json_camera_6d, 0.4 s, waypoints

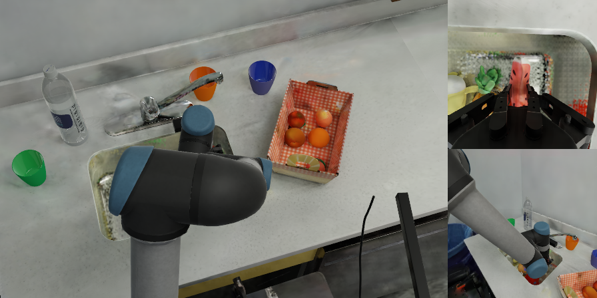R -71 45 1613, -4 39 92, 96 -25 15, 28. Camera 1356, 0 -51 -86
{"arm": {"position": [-0.071, 0.045, 1.613], "rotation": [-0.289, -0.886, 0.363, 0.956, -0.251, 0.151], "gripper": 0.028}}

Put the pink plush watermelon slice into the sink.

{"arm": {"position": [-0.075, 0.063, 1.656], "rotation": [-0.290, -0.885, 0.364, 0.956, -0.251, 0.152], "gripper": 0.005}}
